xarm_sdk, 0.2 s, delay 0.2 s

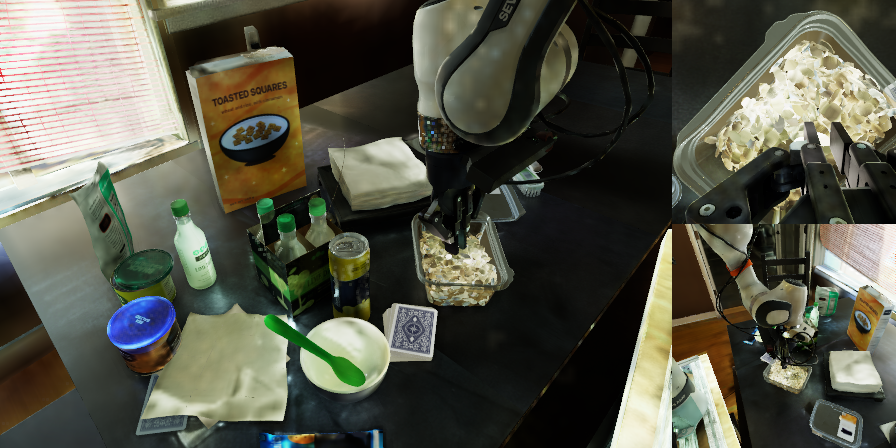R 378 -23 90, -15 0 -99, 24 97 -4, 15. Camera 206 496 533, 49 -63 -60, -81 -58 -5
arm.set_servo_cartesian([378.1, -23.3, 90.1, -177.7, -8.3, 166.0])
arm.set_gripper_position(146)

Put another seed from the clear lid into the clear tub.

arm.set_servo_cartesian([383.9, -21.2, 67.3, -179.0, -7.1, 166.5])
arm.set_gripper_position(0)
